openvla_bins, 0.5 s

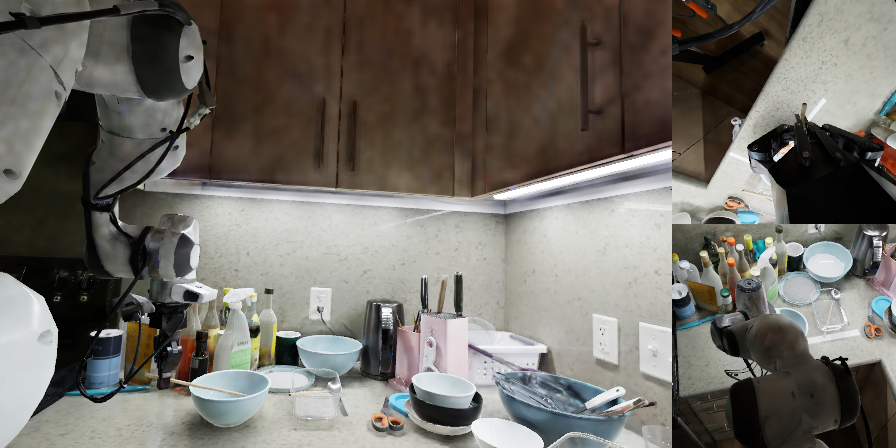R -359 328 726, -8 99 -8, -64 1 77, 6. Camera 404, 5 -100 8

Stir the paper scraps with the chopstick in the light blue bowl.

124 132 136 128 145 127 1
